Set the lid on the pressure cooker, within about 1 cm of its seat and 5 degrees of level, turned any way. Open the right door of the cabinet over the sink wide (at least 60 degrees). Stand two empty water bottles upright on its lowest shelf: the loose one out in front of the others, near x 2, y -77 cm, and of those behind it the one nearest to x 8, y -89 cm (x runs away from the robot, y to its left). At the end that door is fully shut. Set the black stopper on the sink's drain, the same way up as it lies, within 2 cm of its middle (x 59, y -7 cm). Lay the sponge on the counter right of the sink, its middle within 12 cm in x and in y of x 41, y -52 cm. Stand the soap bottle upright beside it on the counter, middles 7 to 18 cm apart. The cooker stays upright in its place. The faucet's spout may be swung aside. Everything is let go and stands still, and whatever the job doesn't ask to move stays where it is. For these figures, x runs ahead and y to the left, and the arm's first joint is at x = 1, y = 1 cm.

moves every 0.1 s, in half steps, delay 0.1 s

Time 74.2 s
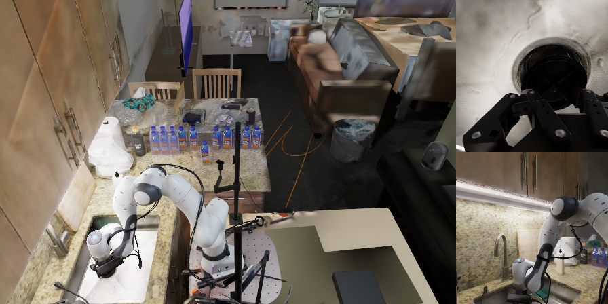C539 R327903499488598516422500437038e408753509

R504498498
R504498498
R504498498
R504498498
R504498498
R504498498
R504498498
R504498498
hold
hold
hold
hold
R498498503
R498498503
R498498503
R498498503
R498498503
R498498503
R498498503
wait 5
R499470502
R499440502
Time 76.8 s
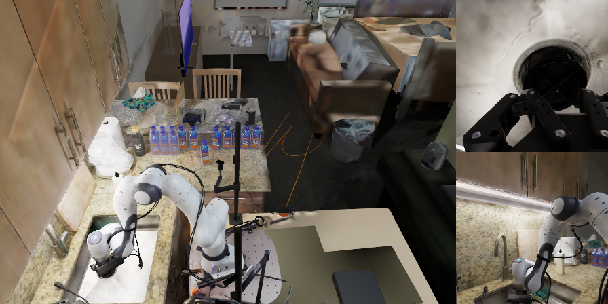C539 R328902498488598516422501437038e409752509

R491424526500484497540
R488418549498468493540
R487442570497456490540
R485468584494450488532
R483492582492448487524
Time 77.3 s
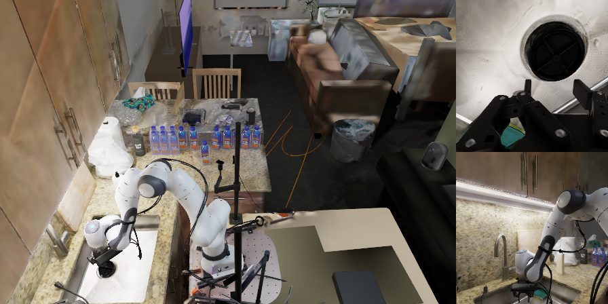C539 R325890506488598514432502427060e415747514

R475504576492448487516
R465510571491446488508
R455516566490446487500
R451518568488446489500e489562564
R450518567488450489500e488564559
